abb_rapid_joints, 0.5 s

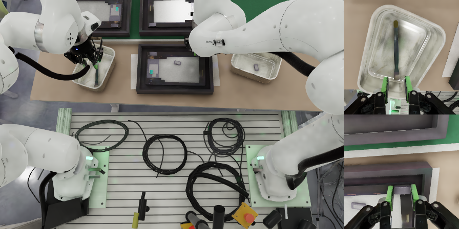R joints 19 5 17 -131 -3 136 40, 425 -105 42, 0 -1 -100, -2 -100 1, 28. L joints -12 -26 -2 -154 -3 123 -14, 336 318 90, -11 0 -99, 4 -100 0, 27. Camera -144 10 973, 31 0 -95, 0 -100 0
T_ROB_R: MoveAbsJ [19.2,4.8,16.6,-131.1,-2.6,136.0,40.3], vmax, fine, tool0;
T_ROB_R: g_MoveTo 27.6;
T_ROB_L: MoveAbsJ [-12.4,-26.0,-2.5,-154.2,-2.9,122.6,-14.5], vmax, fine, tool0;
T_ROB_L: g_MoveTo 26.8;

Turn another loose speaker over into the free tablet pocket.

T_ROB_R: MoveAbsJ [19.3,5.2,16.6,-131.4,-2.8,136.9,40.5], vmax, fine, tool0;
T_ROB_R: g_MoveTo 0.0;
T_ROB_L: g_MoveTo 26.7;
